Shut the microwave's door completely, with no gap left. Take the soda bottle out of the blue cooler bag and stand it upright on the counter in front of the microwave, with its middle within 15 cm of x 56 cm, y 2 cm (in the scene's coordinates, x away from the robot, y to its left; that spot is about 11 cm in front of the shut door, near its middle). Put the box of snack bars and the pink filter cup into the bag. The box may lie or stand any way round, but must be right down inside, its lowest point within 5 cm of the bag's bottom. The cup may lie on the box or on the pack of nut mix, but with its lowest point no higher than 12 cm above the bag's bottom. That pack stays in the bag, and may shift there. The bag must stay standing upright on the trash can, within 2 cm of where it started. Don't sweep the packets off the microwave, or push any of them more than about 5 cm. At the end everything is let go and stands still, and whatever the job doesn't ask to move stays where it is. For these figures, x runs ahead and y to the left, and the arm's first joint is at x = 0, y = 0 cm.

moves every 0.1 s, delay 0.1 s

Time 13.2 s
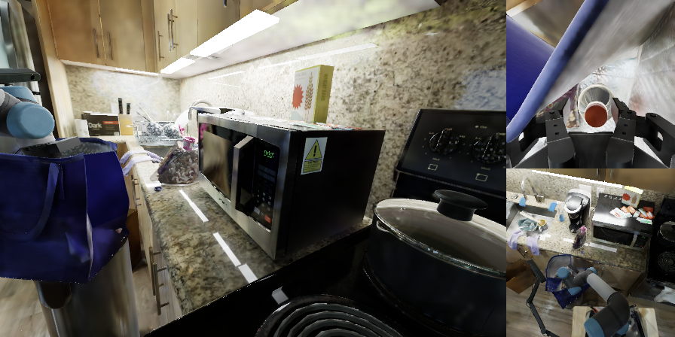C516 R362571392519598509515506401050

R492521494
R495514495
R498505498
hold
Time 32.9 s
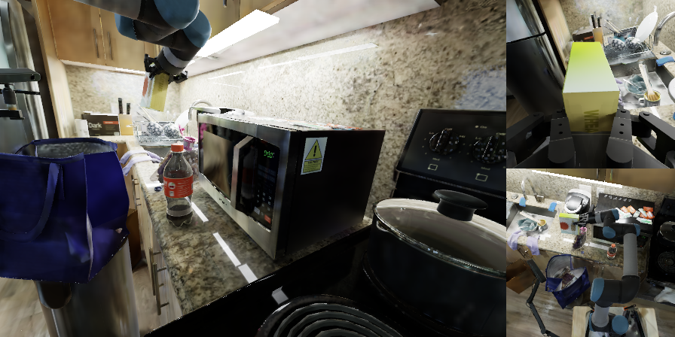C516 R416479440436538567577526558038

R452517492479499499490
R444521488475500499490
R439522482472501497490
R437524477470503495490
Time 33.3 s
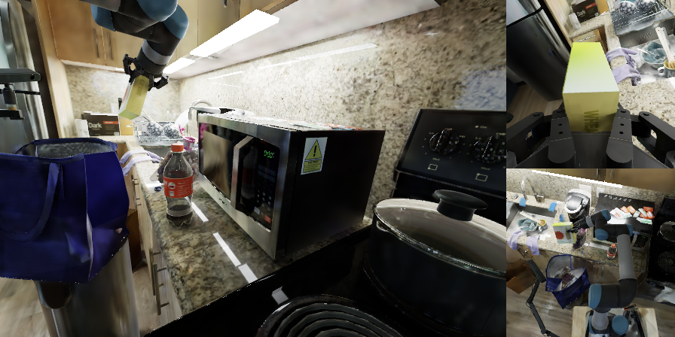C516 R400485436436554555577539550038

R438523470469505492490
R441522465469507490490
R446519460470509487490
R452516457472510485490
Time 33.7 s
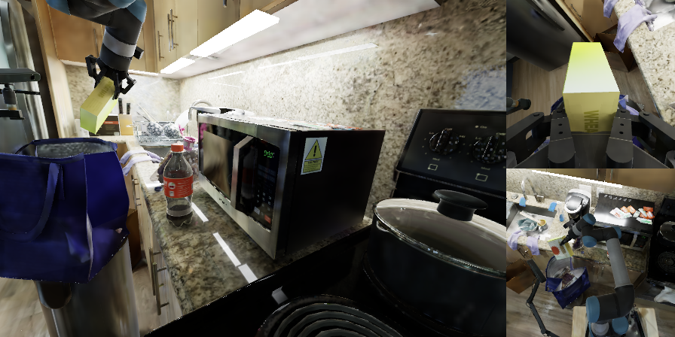C516 R375495423449581529586545525038

R458512454475512482490
R465508454478513481490
R472504455482514480490
R479500458486513480490
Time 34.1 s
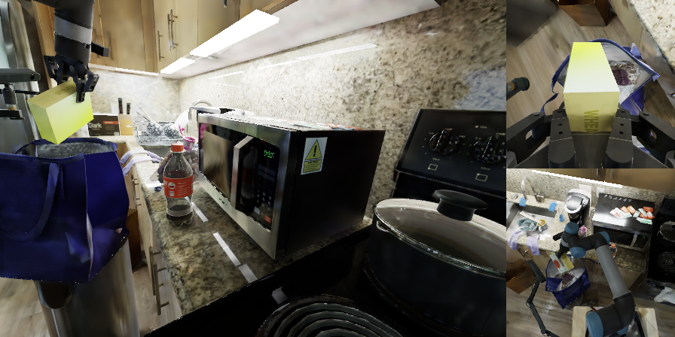C516 R362498406474596510596527499038

R484497462490513480490
R489494466493512481490
R492493471495510483490
R495493477497508486490
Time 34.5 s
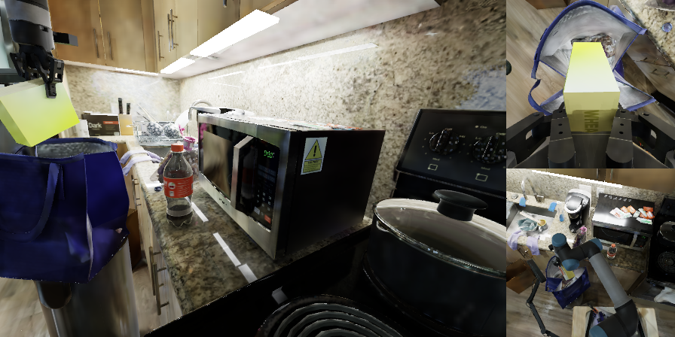C516 R357496393499600502599502483038

R496494484498506490490
R498496490499504494490
R499499496500502497490
hold
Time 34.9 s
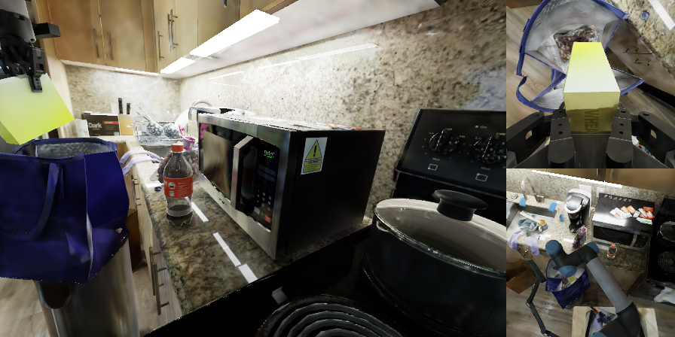C516 R356495389508600500597492478038

hold
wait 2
R500502501499499501490
R500511506498496501490
R500523512497491503490
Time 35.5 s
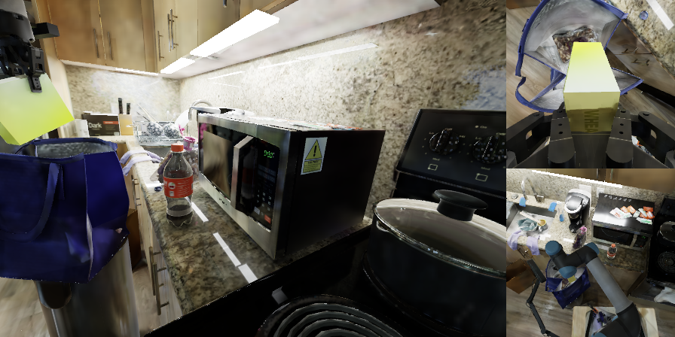C516 R356496389508600500597492479037

R501537519496487504490
R501549522495483506490
R501560524494480507490
R500569524494477508490
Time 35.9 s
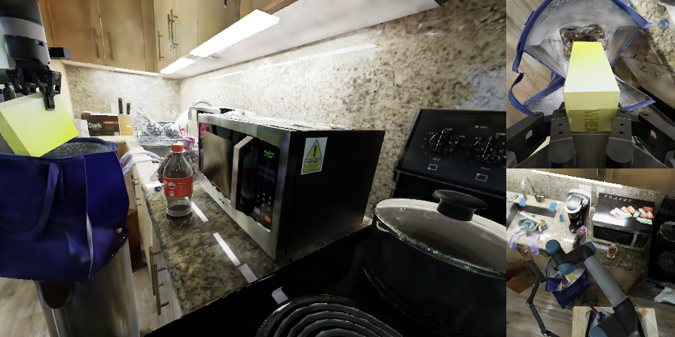C516 R356509395503600496600497496038

R500575523494475509490
R499580519495474511490
R499583515496473512490
R498584510496473513490
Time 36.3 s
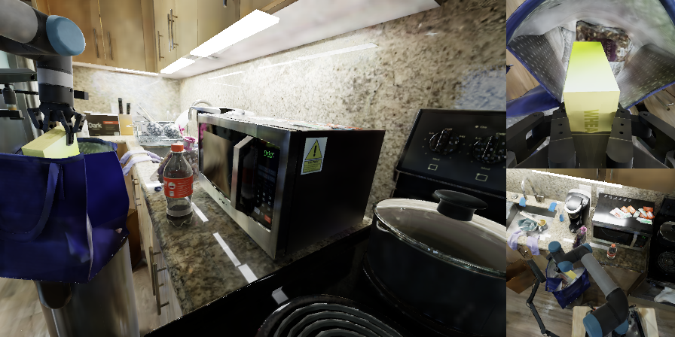C516 R355539404492599488594511531038

R497581506497474513490
R496577501498475513490
R496572498499477512490
R496566495499479511490
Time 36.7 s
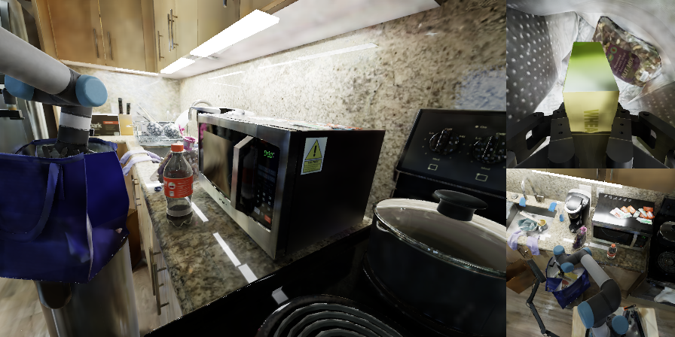C516 R354564405483597482579525556038

R496557493500483510490
R496546492500486509490
R497534493500490507490
R499522496500493505490
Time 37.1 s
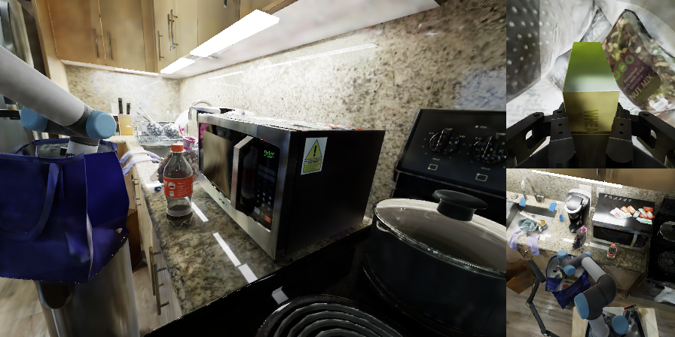C516 R352583403476594477562533571038

R500511498500497502490
R500505499
R500502499
R500502499
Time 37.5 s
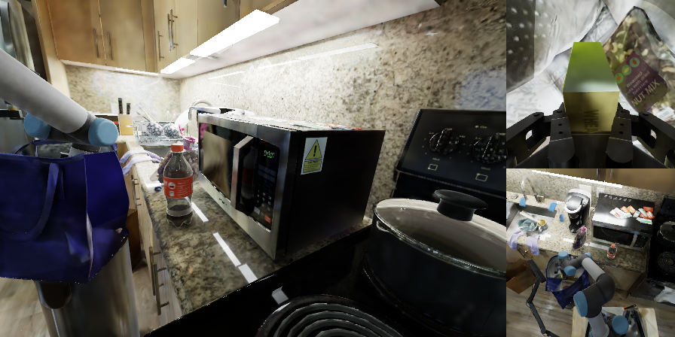C516 R352587402474594476558535574038

R500502500
R500502500
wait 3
R501502500
R501503500
R500503500
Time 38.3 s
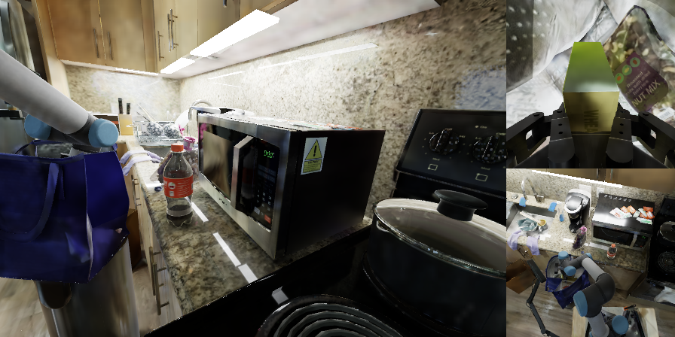C516 R352588402474594476558535574037

R500503500
R500503499
R500504499
R500504499
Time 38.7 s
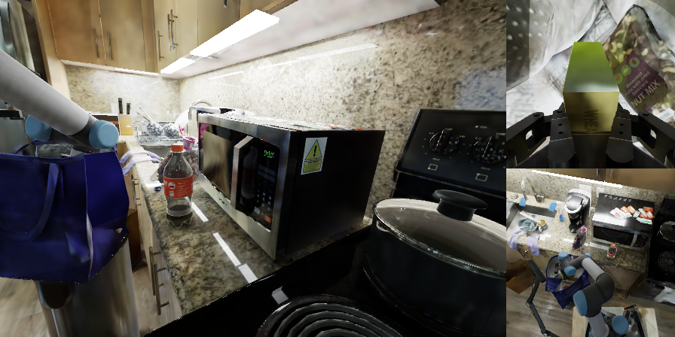C516 R352588402474594476558535574037

R500504500
R500503499
R500503499
R500504499
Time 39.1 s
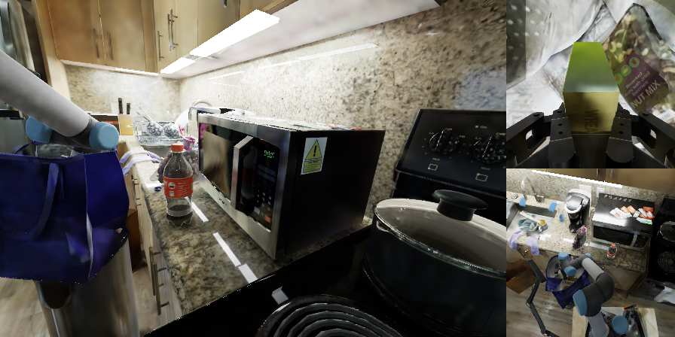C516 R352589402474594476558535574037

R500504500
R500503499
hold
hold
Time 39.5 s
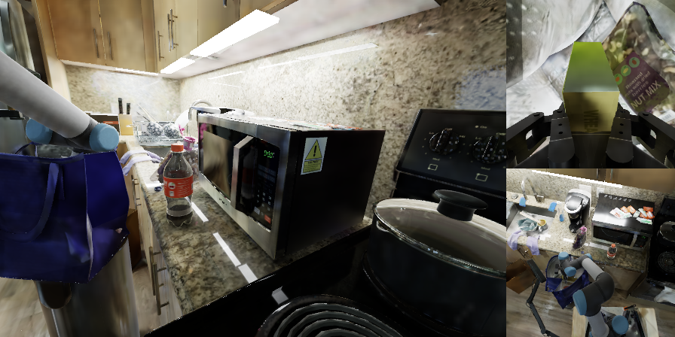C516 R352590402474594476558535574037

hold
hold
R500500500500500500523
R500499500500500500523
R500499500500500500523
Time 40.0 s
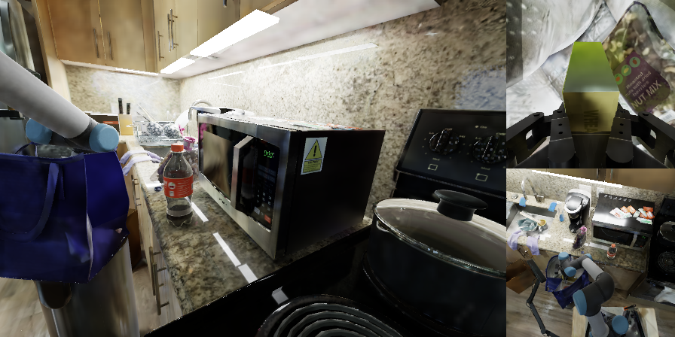C516 R352590402474594476558535574044

R500500500500500500516
R500499500500500500505
hold
hold
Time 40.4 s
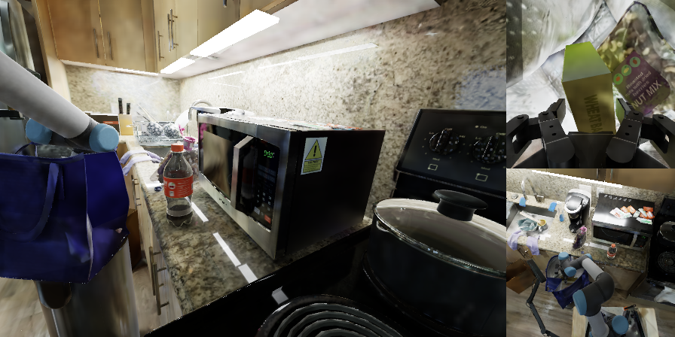C516 R352590402474593476558535574060

hold
hold
hold
R503483505502501499500
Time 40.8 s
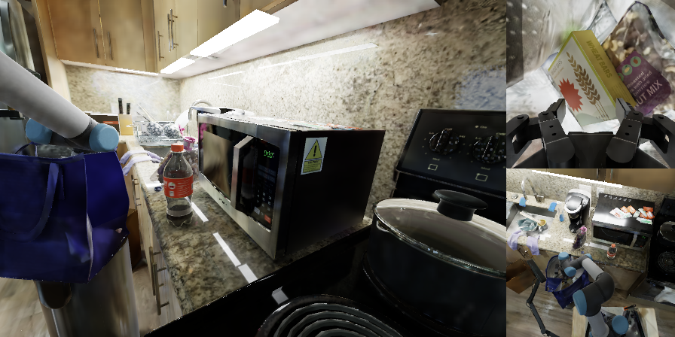C516 R352590402474593476558535574060

R511439513507502497500
R518385518512504493500
R521350511516505491500
R513398503510504494500
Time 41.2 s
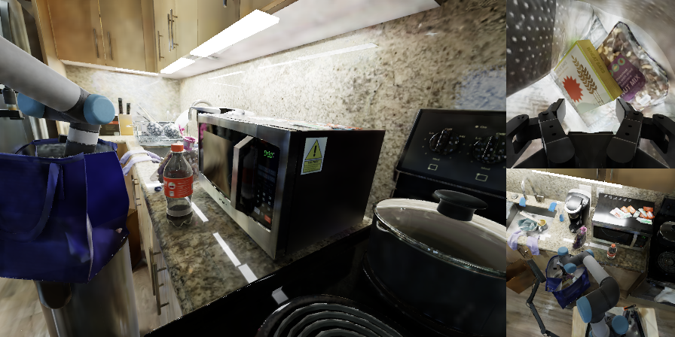C516 R357557406480597488563522575060

R509412493509503495500
R505438491506502496500
R505448493506502497500
R502487498
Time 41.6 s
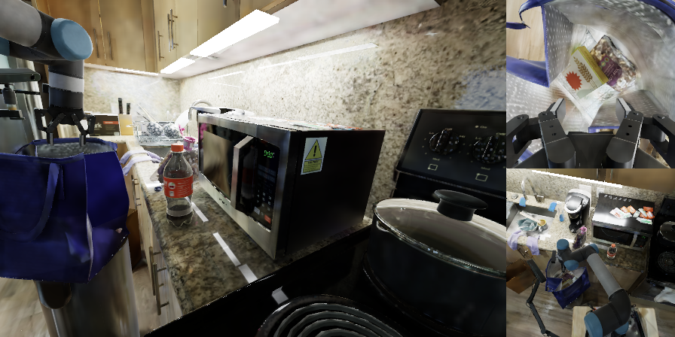C516 R360532404484599498565512575060

hold
hold
hold
R509498507500502497500
R534490525502507491500
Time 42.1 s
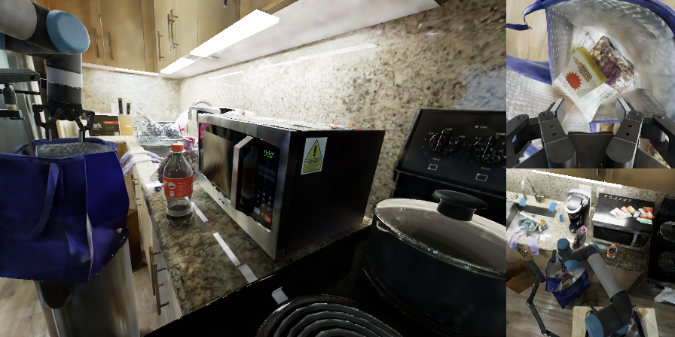C516 R360530404485599499566511574060

R569480547505515484500
R601470563508522477500
R621462568510527474500
R627457563511528473500
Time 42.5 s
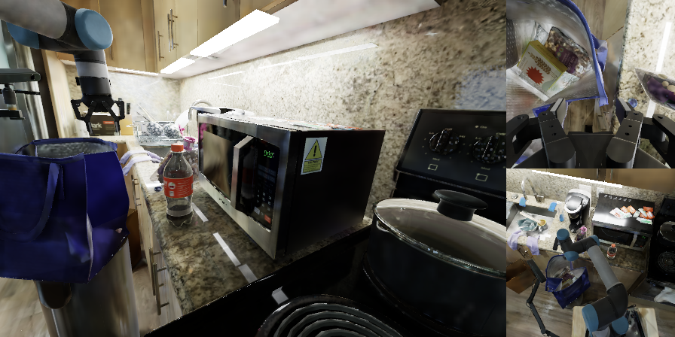C516 R392520424511599508582486556060

R620457551511527475500
R598464535509523479500
R564476520506516486500
R529491509503508494500
